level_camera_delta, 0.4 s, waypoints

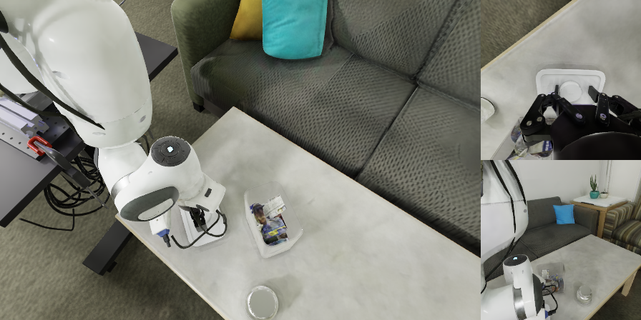R -121 778 299, 1 100 3, -34 -2 94, 75. Camera 814, 0 85 52, 100 0 0

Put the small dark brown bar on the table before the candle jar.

R518440494503499502501
